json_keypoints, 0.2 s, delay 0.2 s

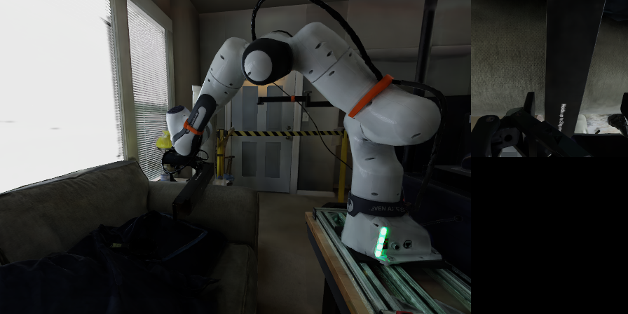R 639 -392 280, 5 -51 -86, 100 -2 7, 88. Camera 308 581 526, 11 -98 -16, -99 -11 0
{"arm": {"points": [632.6, -330.4, 383.2, 584.7, -390.8, 276.5, 692.5, -392.6, 283.9]}}

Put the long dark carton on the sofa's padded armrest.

{"done": true}
